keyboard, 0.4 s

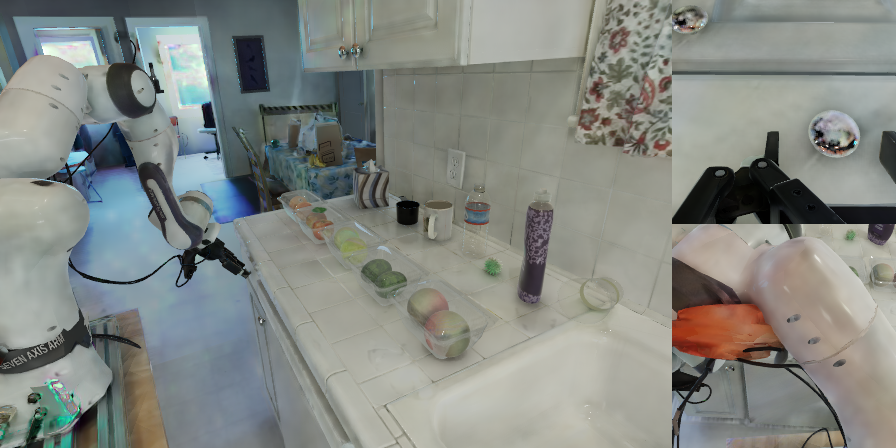R -342 608 1103, 58 77 25, -42 2 91, 67. Camera 489, -2 38 92, 100 6 0

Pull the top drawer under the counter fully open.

> d1 f2 w1 x1
